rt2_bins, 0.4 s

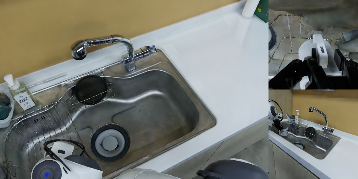R 587 521 -57, 36 4 -93, -5 100 3, 38. Camera 239 391 815, 51 -27 -82, -48 -88 0

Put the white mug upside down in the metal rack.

0 112 127 189 128 128 128 109
